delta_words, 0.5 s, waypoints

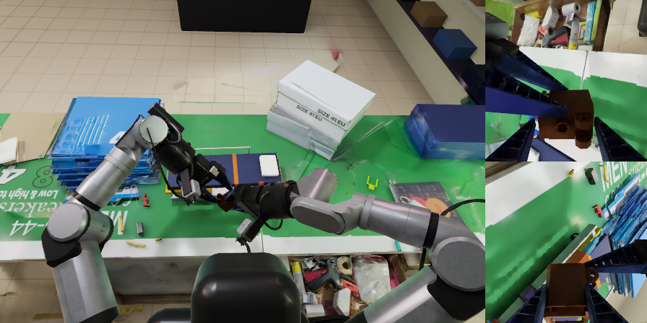R -5 724 376, -65 72 23, -67 -69 27, 39. L -24 718 398, 67 67 -31, -74 64 -22, 58. Camera 922, 3 81 59, 100 -4 0

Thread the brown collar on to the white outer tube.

R right 0 tipaway 0 close 39 L left 28 up 27 away 13 tipaway 0 close 1
